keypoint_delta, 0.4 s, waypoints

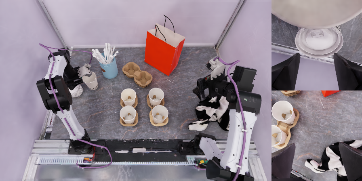R 282 650 387, -40 56 72, 87 -1 49, 85. L -423 860 539, 4 100 4, 33 2 -94, 61. Camera 953, -3 87 49, 100 3 0

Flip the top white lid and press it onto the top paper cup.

R500500500497501499505501502 L499504499506499491502502500
